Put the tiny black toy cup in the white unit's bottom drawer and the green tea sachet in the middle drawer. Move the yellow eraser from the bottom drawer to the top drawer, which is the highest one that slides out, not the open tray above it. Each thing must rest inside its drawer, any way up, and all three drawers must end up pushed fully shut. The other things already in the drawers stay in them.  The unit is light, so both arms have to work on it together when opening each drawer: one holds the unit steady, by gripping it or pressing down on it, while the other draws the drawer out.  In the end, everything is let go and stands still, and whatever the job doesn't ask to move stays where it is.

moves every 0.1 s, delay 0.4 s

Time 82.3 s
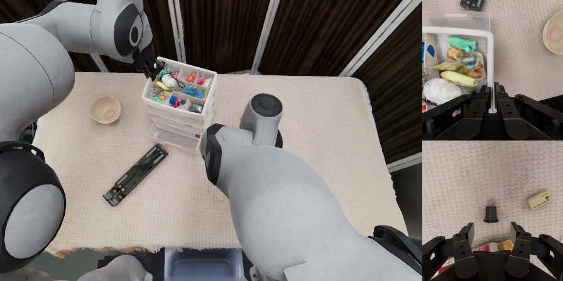C568 R529688313500600500402500518050e524548228 L450652368500600499405501532005e433553255

R499523500 L499509498
R499523500 L499509498
R501524499 L499509498
R504519499 L499509498
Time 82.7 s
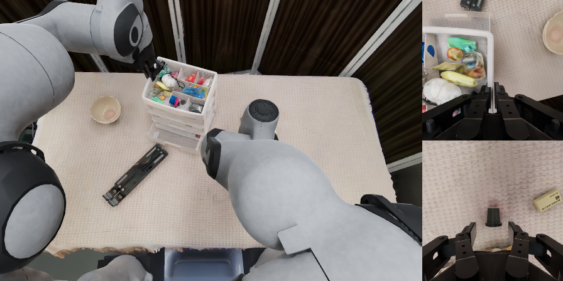C568 R530695313501600500402501520046e524549234 L450652368500600499405501532005e433553255

R507514499 L499509498
R507510499500498497500 L499509498
R507508499 L499509498
R506507498499498498460 L499509498
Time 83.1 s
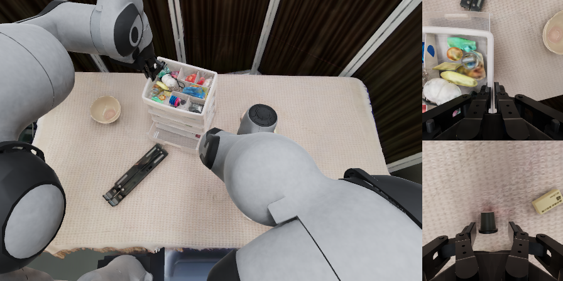C568 R528700313498600501403498522046e523550240 L450652368500600499405501532005e433553255

R506507498499498498460 L499509498
R506506498499498498460 L499509498
R504505499499499499467 L499509498
R503502497499499499472 L499509498
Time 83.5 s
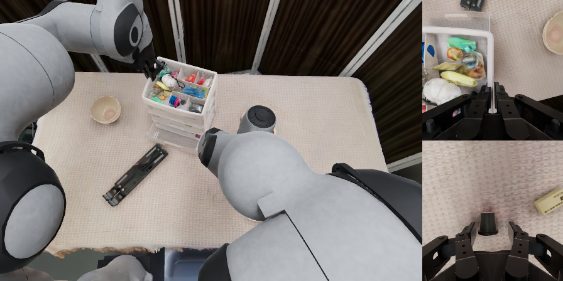C568 R528701314499600501402499522044e521551241 L450652368500600499405501532005e433553255

R503502497499500499472 L499509498
R503502497499500499472 L499509498
R503502497 L499509498
R503502497 L499509498
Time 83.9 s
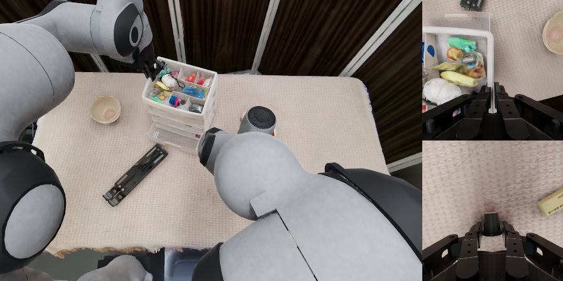C568 R529702314499600501402499521028e520552241 L450652368500600499405501532005e433553255

R503502497 L499509498
R503502497 L499509498
R503489497 L499509498
R503475497 L499509498
R501461496 L499509498
R495454493 L499509498
R490458487497502504490 L499509498
R490465484496502505490e512490457 L499509498
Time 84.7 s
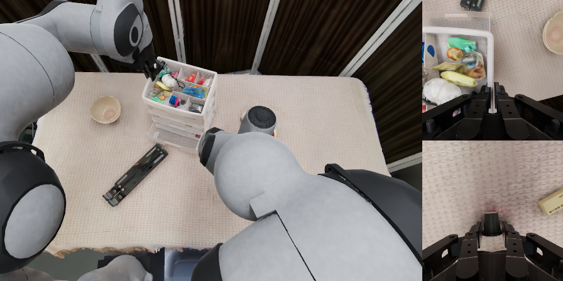C568 R530701314501600501402501520028e520552240 L450652368500600499405501532005e433553255

R492479484496502503490 L499509498
R497491487497502501490 L499509498
R500499489 L499509498
R501502489498502501490 L499509498
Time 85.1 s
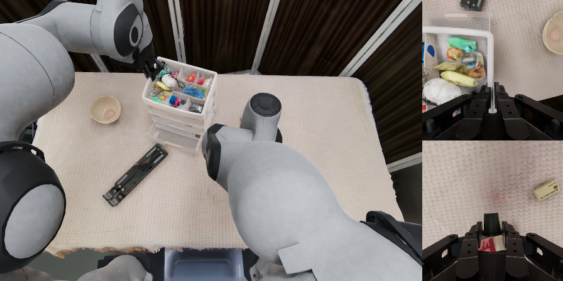C568 R531688317502600503402501519028e523548229 L450652368500600499405501532005e433553255

R501504489498503501490 L499509498
R500504489497502501490 L499509498
R499504491498502501490 L499509498
R498503495 L499509498
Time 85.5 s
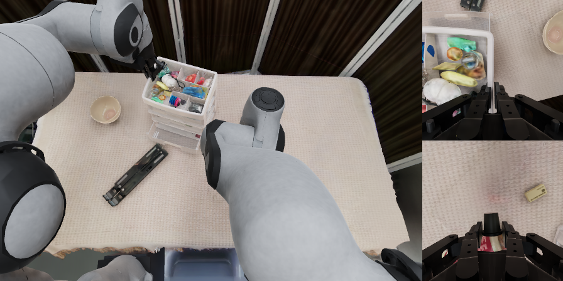C568 R530683316501600502402501518028e523547223 L450652368500600499405501532005e433553255

R498501498 L499509498
R498501500 L499509498
R498501501 L499509498
L499509498
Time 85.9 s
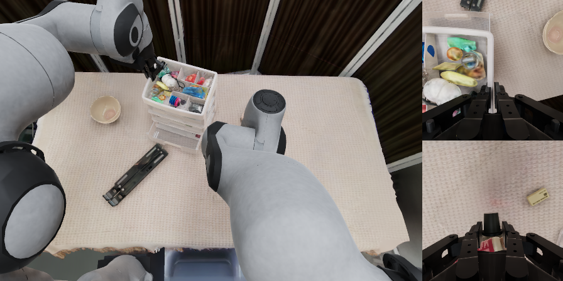C568 R530684313501600501402501520028e523547222 L450652368500600499405501532005e433553255

L499509498
L499509498
L499509498
R500499502 L499509498
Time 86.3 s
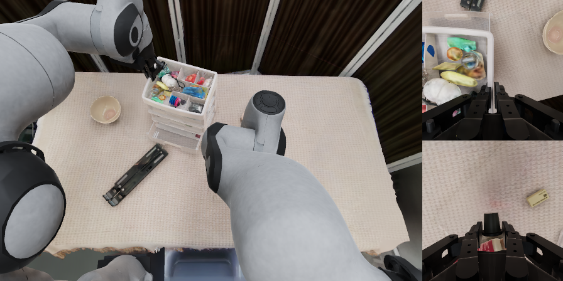C568 R530684313501600500402501521028e523547222 L450652368500600499405501532005e433553255

R501499503 L499509498
R501499503 L499509498
R497486501499500505490 L499509498
R493473499497500511490 L499509498
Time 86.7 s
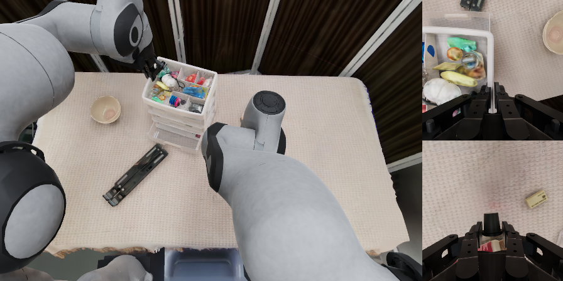C568 R530684312500600500402500521028e524547222 L450652368500600499405501532005e433553255

R479457492498500516490 L499509498
R467446487501499519490 L499509498
R458450484508499514490 L499509498
R454458483513498507490 L499509498
R454467480516499502490e465537409 L499509498
R470479480512498499490e467536425 L499509498
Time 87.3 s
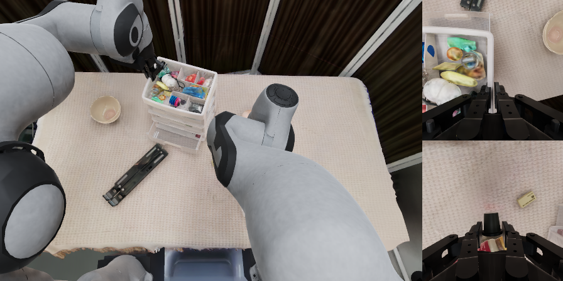C568 R527678312489599497404490525028e526546218 L450652368500600499405501532005e433553255

R473487484513500496490 L499509498
R471494490514501494490 L499509498
R462499493515501493490 L499509498
R471500495512501494490e475537457 L499509498
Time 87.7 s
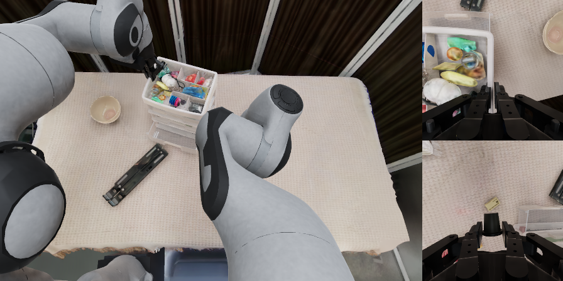C568 R513667309477597506406476524028e522550202 L450652368500600499405501532005e433553255

R471505502511500493490e471534470 L499509498
R472509511511500491490 L499509498
R467512518511500490490 L499509498
R472510516508500492490 L499509498
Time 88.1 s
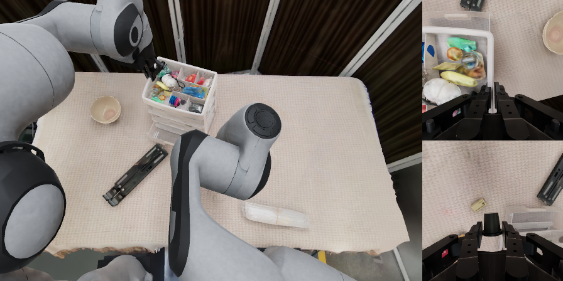C568 R502665307480597517405477521028e516557188 L450652368500600499405501532005e433553255

R472513521504499493490 L499509498
R474517527502498493490 L499509498
R473522533501498493490 L499509498
R480518527501498494490 L499509498
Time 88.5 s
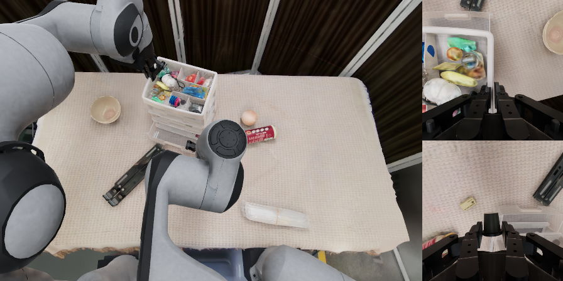C568 R493668308488596526403483519028e510563184 L450652368500600499405501532005e433553255

R479520528499498493490 L499509498
R479522529498497492490 L499509498
R478525530498496492490 L499509498
R480526529498496492490 L499509498
